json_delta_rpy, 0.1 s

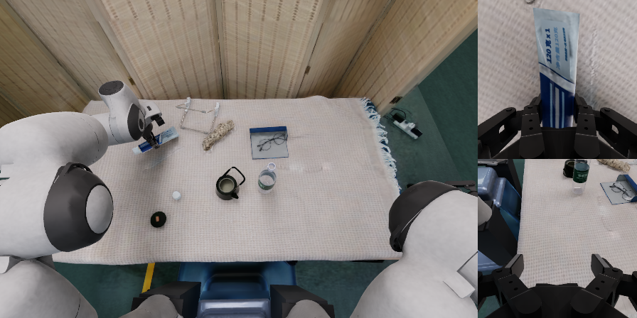R 336 -566 240, 4 72 -69, 100 -6 0, 85. L 627 357 62, 1 0 -100, -80 -60 0, 34. Camera 196 -23 861, 41 2 -91, 3 -100 -1

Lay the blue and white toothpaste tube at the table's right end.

{"left": {"grip": 0.00}}
